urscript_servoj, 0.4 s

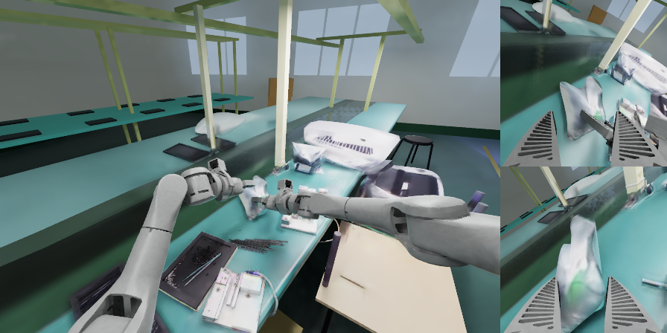R joints 17 -25 -98 -53 114 -3 -4, 818 -38 60, 75 41 -52, 19 -89 -42, 85. L joints 26 5 8 -102 -64 61 43, 732 56 192, 79 -29 -55, -5 -91 41, 107. Base. Camera 37 24 643, 89 -1 -45, -2 -100 -1
servoj([0.2900, -0.4390, -1.7060, -0.9238, 1.9816, -0.0518, -0.0739]) # right
rq_move(75) # right
servoj([0.4471, 0.0820, 0.1387, -1.7801, -1.1225, 1.0576, 0.7486]) # left
rq_move(28) # left
set_base([0.000, 0.000, 0.0000])

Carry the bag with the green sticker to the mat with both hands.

servoj([0.2884, -0.4384, -1.7033, -0.9267, 1.9837, -0.0497, -0.0747]) # right
rq_move(80) # right
servoj([0.4471, 0.0820, 0.1386, -1.7798, -1.1215, 1.0576, 0.7486]) # left
rq_move(25) # left
set_base([0.000, 0.000, -0.0001])
